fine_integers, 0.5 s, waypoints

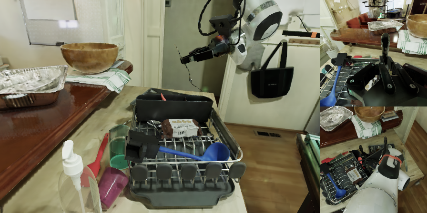R 596 -54 305, 75 57 -34, 58 -81 -10, 14. Camera 396 604 454, 36 -82 -45, -91 -42 4
59590,-5391,30472,-21927,-6143,-14761,1383

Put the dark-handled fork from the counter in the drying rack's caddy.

59044,-5601,23670,-21914,-6148,-14751,12
